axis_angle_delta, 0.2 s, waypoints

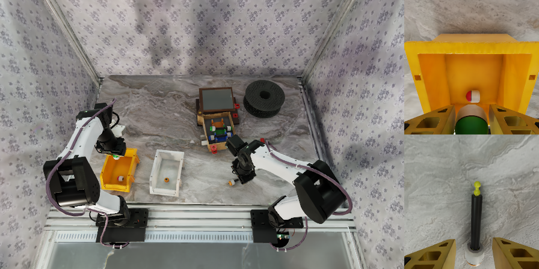R 168 -172 44, -1 2 -100, -88 -48 0, 29. L 235 343 117, -6 2 -100, -9 -100 -1, 25. Camera -138 -15 952, 49 1 -87, 1 -100 0

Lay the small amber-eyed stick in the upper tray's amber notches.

right position: -0.1 -0.4 0.0; rotation: -0.67 -0.32 -0.67 1.5; gripper: 3.0
left gripper: 1.5
